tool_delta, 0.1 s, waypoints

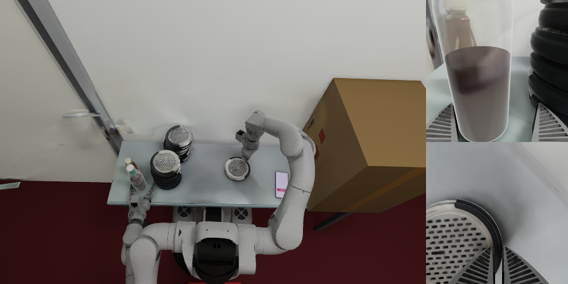R 227 1254 657, 1 100 0, 73 0 69, 11. L -353 1276 504, -6 35 94, 100 0 7, 113. Camera 1295, 2 85 53, 100 -3 0

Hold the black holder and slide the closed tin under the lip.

R500501500500501500498 L500503500499501501499
